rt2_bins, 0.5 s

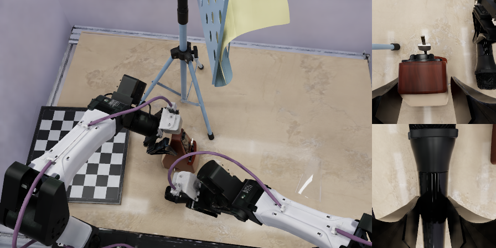R 152 -1 44, 6 54 -84, 99 -11 0, 34. L 287 90 148, -5 -87 -50, -100 5 0, 60. Camera 0 32 918, 40 4 -91, 11 -99 0

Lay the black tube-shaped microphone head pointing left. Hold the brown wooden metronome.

0 126 124 115 123 129 128 255 128 130 127 132 131 129 201
